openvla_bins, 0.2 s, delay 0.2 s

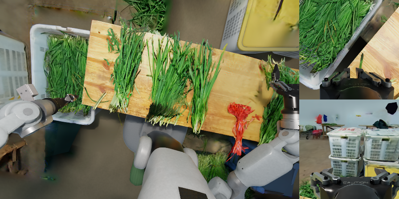R 533 -135 494, 1 -100 8, 100 0 -3, 101. L -381 -12 674, 1 -22 98, 89 -44 -11, 16. Camera 723, -1 18 -98

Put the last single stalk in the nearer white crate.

128 128 128 128 128 128 255 133 130 128 128 128 128 41
